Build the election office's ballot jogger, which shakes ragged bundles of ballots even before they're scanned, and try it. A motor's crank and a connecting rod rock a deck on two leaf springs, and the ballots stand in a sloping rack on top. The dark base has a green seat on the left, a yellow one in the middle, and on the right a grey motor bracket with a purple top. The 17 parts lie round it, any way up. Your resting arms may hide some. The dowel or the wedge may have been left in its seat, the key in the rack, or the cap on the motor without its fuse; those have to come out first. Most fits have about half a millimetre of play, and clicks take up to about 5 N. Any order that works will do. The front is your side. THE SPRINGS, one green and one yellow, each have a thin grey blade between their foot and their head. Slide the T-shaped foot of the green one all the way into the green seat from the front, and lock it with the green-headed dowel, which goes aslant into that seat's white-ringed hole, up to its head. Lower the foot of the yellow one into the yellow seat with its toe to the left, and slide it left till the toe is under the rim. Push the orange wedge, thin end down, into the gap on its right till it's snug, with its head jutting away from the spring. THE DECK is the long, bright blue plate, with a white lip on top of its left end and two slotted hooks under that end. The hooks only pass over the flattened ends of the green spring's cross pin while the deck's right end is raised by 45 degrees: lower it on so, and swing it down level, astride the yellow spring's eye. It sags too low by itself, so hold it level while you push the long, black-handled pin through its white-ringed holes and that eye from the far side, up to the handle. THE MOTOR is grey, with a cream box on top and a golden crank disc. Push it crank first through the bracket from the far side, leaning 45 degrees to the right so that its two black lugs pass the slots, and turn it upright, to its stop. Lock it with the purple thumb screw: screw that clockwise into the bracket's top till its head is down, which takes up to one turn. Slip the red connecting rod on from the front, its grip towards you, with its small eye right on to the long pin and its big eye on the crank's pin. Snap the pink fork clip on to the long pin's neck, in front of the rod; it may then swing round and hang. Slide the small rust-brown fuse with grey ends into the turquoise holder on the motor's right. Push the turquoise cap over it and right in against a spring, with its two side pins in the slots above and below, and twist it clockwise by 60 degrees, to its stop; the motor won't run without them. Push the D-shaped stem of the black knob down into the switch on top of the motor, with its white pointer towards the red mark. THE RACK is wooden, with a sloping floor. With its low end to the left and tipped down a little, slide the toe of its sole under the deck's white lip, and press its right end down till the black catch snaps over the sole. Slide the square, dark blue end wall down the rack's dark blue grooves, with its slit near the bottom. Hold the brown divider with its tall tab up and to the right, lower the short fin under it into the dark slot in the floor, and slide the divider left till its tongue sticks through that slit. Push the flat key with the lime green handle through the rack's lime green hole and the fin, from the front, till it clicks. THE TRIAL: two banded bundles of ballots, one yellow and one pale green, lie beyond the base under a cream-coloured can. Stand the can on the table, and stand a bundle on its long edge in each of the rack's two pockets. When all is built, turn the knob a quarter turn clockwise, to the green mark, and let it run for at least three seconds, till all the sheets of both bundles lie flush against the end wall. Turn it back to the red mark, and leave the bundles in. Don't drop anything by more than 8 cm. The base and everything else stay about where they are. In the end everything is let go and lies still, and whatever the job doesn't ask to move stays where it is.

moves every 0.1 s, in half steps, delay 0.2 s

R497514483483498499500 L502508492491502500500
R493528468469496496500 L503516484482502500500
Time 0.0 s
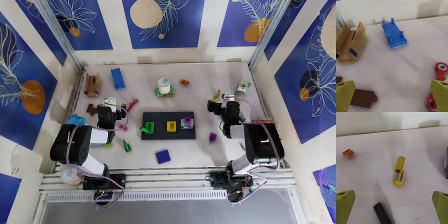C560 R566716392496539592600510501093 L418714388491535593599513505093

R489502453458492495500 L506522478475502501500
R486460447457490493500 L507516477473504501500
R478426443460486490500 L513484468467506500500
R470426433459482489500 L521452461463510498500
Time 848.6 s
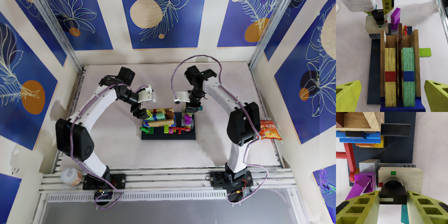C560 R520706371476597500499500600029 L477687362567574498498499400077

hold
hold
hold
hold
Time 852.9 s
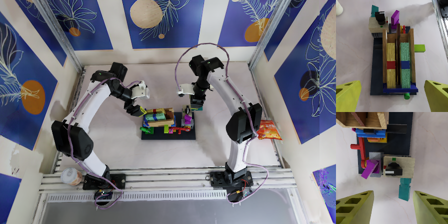C560 R524692372477597498497502600045 L472680363567574498497499400077

done
